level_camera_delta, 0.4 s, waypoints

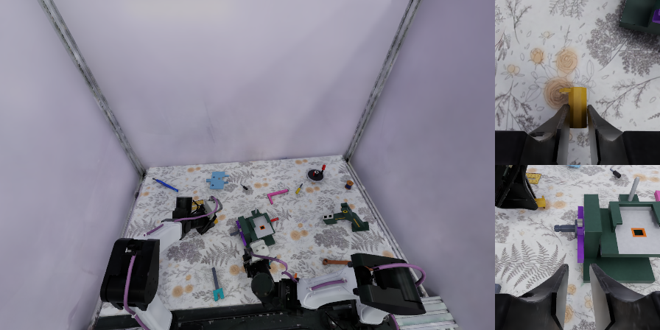R -9 752 314, -36 13 93, 93 -1 36, 24. L -168 836 470, 58 64 51, 58 12 -81, 17. Camera 879, -1 72 70, 100 2 0

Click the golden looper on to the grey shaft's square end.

R500500500500500500500 L533474413496533478483
